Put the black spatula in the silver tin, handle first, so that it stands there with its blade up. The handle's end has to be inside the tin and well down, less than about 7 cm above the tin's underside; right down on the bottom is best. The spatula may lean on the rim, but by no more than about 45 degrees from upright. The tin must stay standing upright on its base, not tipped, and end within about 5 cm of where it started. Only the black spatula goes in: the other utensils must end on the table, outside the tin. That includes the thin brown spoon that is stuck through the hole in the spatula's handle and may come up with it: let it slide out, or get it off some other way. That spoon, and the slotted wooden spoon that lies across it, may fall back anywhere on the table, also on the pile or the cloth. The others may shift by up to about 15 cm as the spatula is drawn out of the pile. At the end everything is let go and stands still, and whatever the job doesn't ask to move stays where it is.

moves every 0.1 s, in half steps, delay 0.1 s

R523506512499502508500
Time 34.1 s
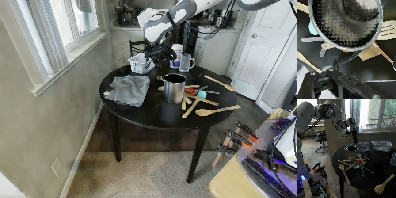C535 R530591466546588511417539540088e579493378

R546510522497504516500
R571514532494506525500
R591512534493508531500
R597506529491508533500
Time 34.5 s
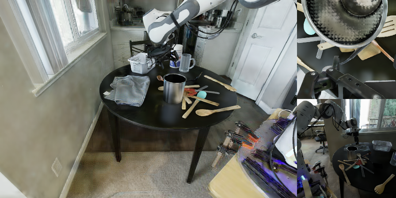C535 R535595471540591510415533542088e583491379

R596502521489506535500
R590502514489506535500
R585504512489506535500
R558500501492502527500
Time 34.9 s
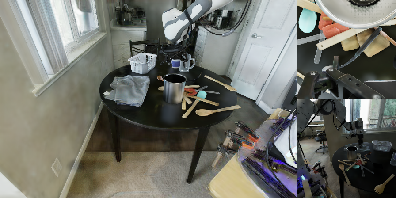C535 R550597479526596506413521546088e593485383

R556500503492502527500
R557502505493502529500
R568504514493504533500
R557500511494502527500
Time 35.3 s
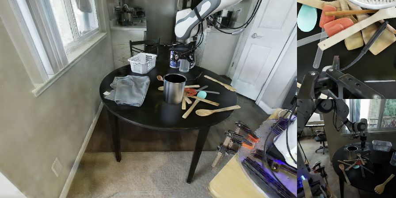C535 R560599482513599502413511548088e601482385

R562502514494504527500
R562502514495504529500
R566504520495504533500
R553500513496502526500
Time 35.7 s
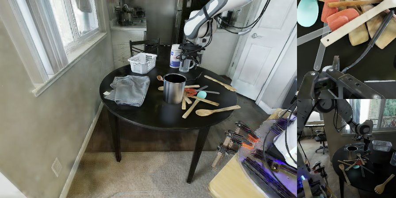C535 R570602487500600499414501551088e609481388

R558500519496502526500
R556502521495504529500
R563506526495504533500
R550506524496502526500
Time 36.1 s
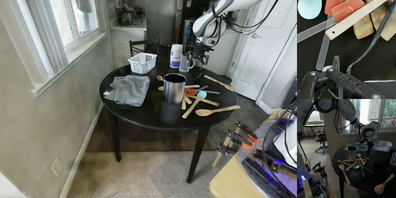C535 R580603490488599497416491554088e617481391

R551510525496502524500
R541510526498502524500
R533510529498502524500
R531508529498502522500
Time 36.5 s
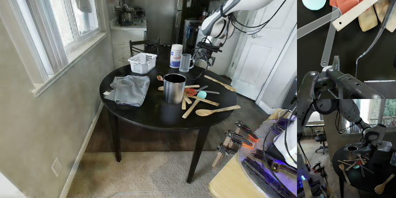C535 R590604493477597496419483556088e624482393

R527506528498502520500
R520504524496500518500
R512502519495500516500
R508500517495498514500
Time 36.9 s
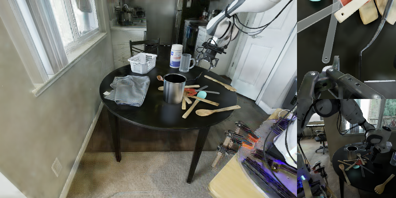C535 R596606496469595497422477558088e629484395

R505498516497498512500
R505498514497498512500
R507498513497498512500
R507498511497498512500
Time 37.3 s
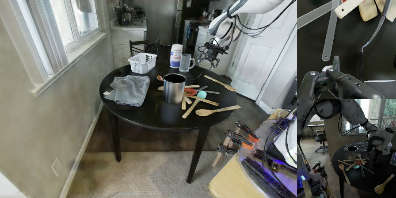C535 R598607498466594496423474558088e631486397

R503496510497498510500
R499496506497498508500
R492494505497498506500
R490494505497498506500
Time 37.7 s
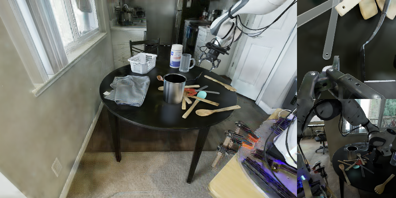C535 R600607499464593496424473559088e633487397

R492494505497498506500
R494494505497498506500
R496496504
R498498504
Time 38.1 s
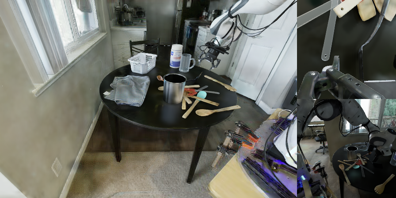C535 R599606499463593495424473559088e633488398

hold
hold
hold
hold
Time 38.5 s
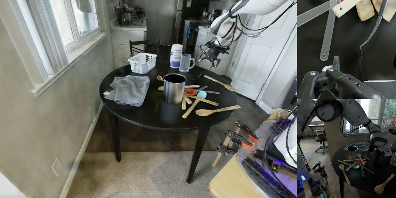C535 R599606500461592494424472559088e634489398

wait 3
R503520514
R507540530
R508560539
R510570543
R510568543
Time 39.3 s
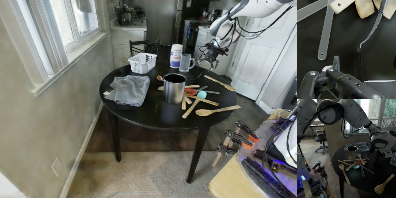C535 R599610502460592495425471559088e634493401

R510558539500498496500
R509544533501496494500
R509536527501496494500
R508528521501496492500
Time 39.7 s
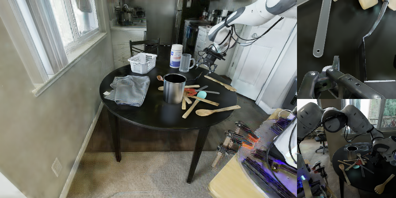C535 R599618507459591495425470559088e634502405

R506526518499498492500
R505526516499498492500
R505526514499498492500
R505526514501498492500
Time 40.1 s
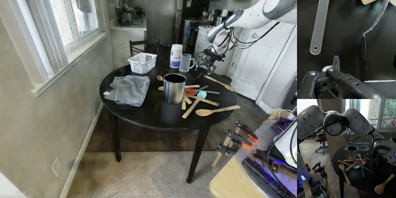C535 R599621509459591494425469559088e634506406

R507524511501498492500
R507518509501498490500
R507512507501498490500
R507508505501498490500
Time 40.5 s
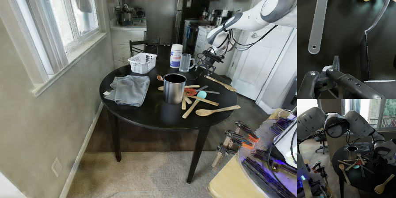C535 R599624510458591495425469559088e634508407

R507508505501498490500
R508508503499498490500
R506508503499498492500
R504506502
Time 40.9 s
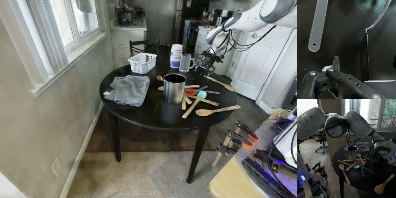C535 R600624510461592495424471557088e633509407

hold
hold
hold
hold
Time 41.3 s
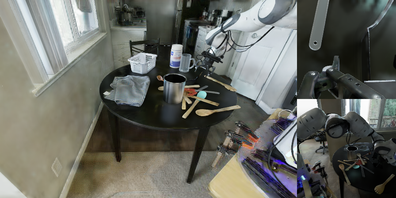C535 R600625510463593494423472557088e632510407

hold
hold
hold
R500498498500500502460
R500498498500500502460
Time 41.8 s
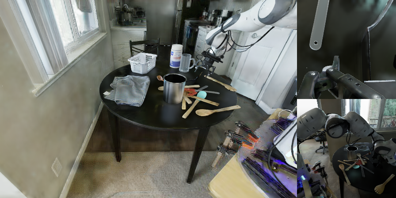C535 R600625510463593494423473558087e632510407

R500498498500500502460
R500498498500500502460
R500498498500500502460
R500498498500500502460
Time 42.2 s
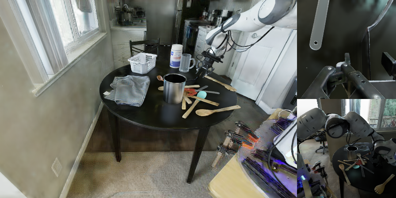C535 R600625510463593494423473558050e632510407

R498498498500500502460
R498498498500500502465
R496498498500500502475
R496498498500500502485
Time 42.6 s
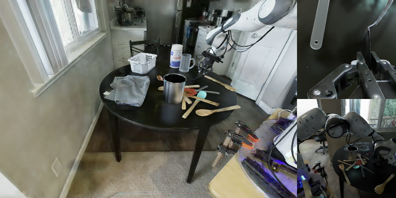C535 R601625511463593494423473558011e633510407

R496500498500500502495
hold
hold
hold
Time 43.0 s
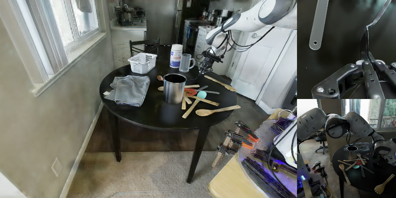C535 R600624511462592494423472558003e633510407

hold
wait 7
R498492500508500499498
R498484500518500498498
R496472504526502498498
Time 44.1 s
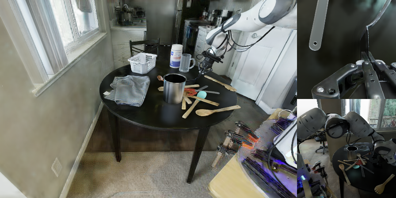C535 R600625511462592495424471558003e633509407

R496460502530502495498
R495444511529502489498
R492430519529504483498
R488416523528504477498
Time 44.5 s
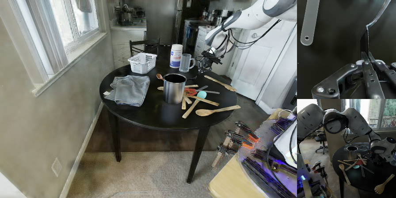C535 R598621513463593509423465554002e632502405

R482408522525504470498
R477394514520508460498
R471382509520510452498
R462372499517512448498
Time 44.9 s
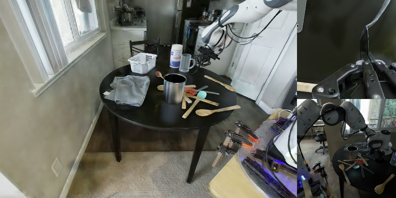C535 R595610517476595520419469550002e624494400

R455368494517512446498
R451372488515512444498
R453378486513512445498
R457384490511514445498
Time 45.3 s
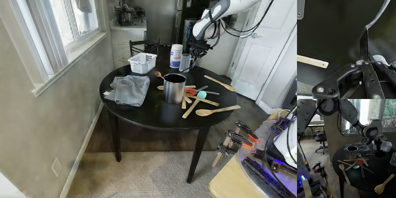C535 R587594516502596528414487550002e609486392

R460388498513514445498
R466394503515514446498
R470402505519514448498
R476412504521516448498
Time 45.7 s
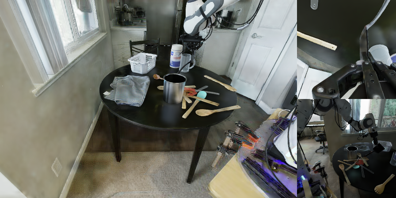C535 R580580512528591530416508554002e598483384

R480420504523516448498
R486428497524512452498
R487434493524510456498
R498436474522508458498
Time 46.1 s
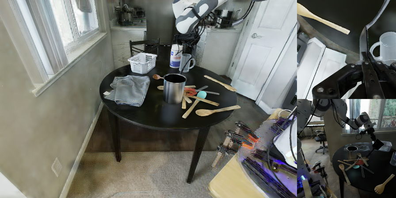C535 R578571508549580534423523559002e590484379

R504434457522506460498
R497418442523502464498
R487404429521498470498
R471378420520490480498
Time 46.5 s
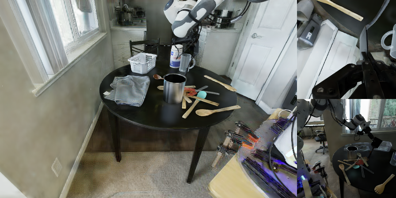C535 R578564502565566538429533562002e585483373

R460360415517484488498
R451356406514480495498
R447360398510478501498
R444372395508478503498
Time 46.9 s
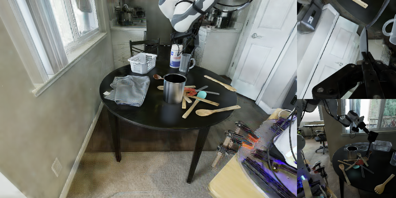C535 R571548492566558547427536558002e586473361

R446380396507478505498
R456400412507482505498
R465416429507486505498
R480442456508490503498
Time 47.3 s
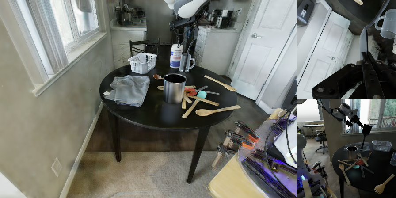C535 R563533478560559554421534551002e595462351

R490462477508494501498
R495474490508498501498
R496478498508500501498
R492476501508500501498
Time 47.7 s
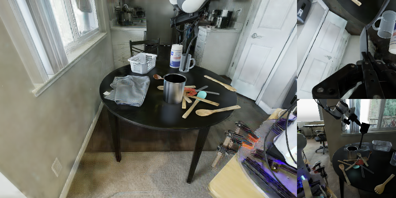C535 R562530473558560556419534548002e600459348

R492474501510500501498
R492474501508500501498
R494480499
R496488498
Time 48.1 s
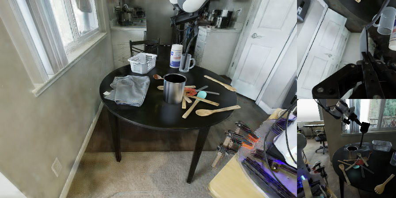C535 R562528474558558558419532549002e600459348

R498494500
hold
hold
hold
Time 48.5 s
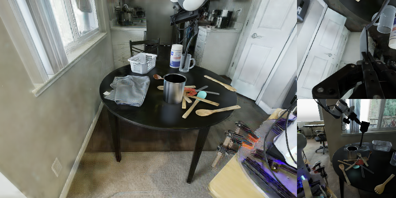C535 R561527473557558558419531549002e601458347

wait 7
R486500481
R474498458502500498498
R462496433504500500498
R454494418506500499498
R456494412
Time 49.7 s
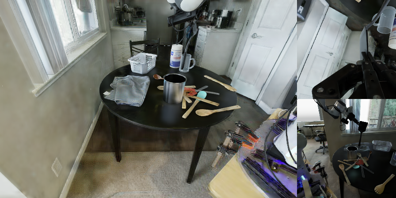C535 R557527468559556558420532550002e600458346

R467520421
R480548432502500502498
R493564444
R505582463
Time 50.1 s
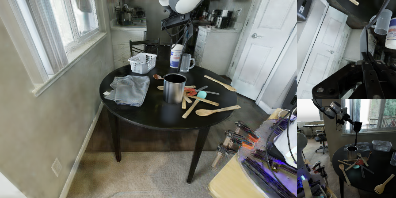C535 R549529457559554560420531551002e598458343

R510592481
R511602493
R508580501
R509584505
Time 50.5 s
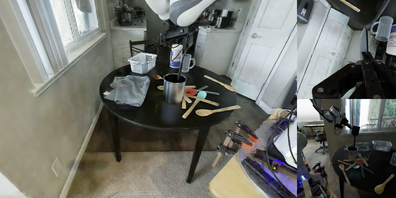C535 R550541453561553559421532552002e596460343

R507586507501496506498
R509596509499496506498
R509578507499496506498
R507574505
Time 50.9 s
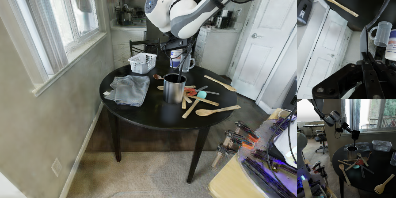C535 R551552453560553560421532552002e592462344

R505566506
R502562504
R502558504
R502546504
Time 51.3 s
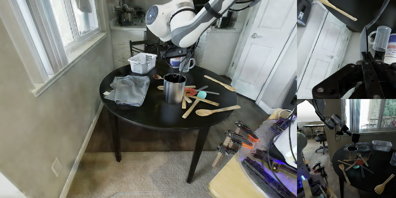C535 R551561454560553560421532552002e589464345

R502540502
R502536502
R502534502499498506498
R504534502499498506498
